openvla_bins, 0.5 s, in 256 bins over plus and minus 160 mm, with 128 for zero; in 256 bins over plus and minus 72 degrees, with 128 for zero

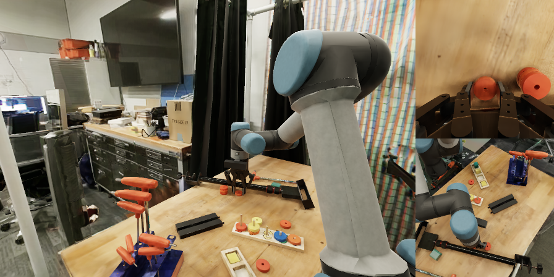R 140 230 905, 2 97 24, -92 -8 39, 33. Camera 465, -2 -97 -24

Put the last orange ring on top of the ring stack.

103 86 126 129 128 128 1
